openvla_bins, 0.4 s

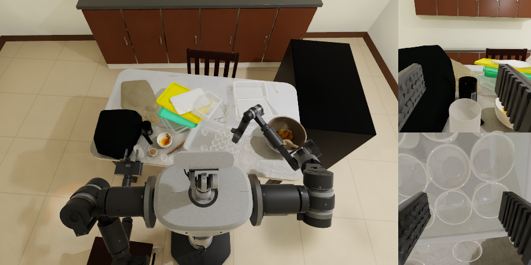R 249 37 1485, -6 45 89, 53 -74 41, 56. L -390 111 1313, 5 -92 38, 100 5 -2, 56. Camera 1399, 0 -49 -87

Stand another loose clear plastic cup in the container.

176 151 107 119 124 100 181 128 128 128 128 128 128 179
